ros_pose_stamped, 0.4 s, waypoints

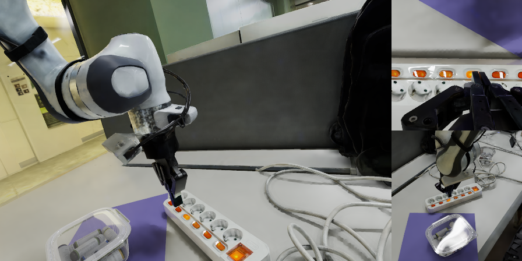R 517 -14 88, -1 0 -100, 48 88 -1, 0. Camera 178 -322 352, 82 52 -25, 47 -85 -22
pose: {position: {x: 0.5167, y: -0.0144, z: 0.0877}, orientation: {x: -0.247, y: -0.969, z: 0.002, w: 0.004}}
gripper: {position: 0.0005}

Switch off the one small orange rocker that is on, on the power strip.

pose: {position: {x: 0.5153, y: -0.0247, z: 0.0679}, orientation: {x: -0.246, y: -0.969, z: 0.001, w: 0.003}}
gripper: {position: 0.0003}
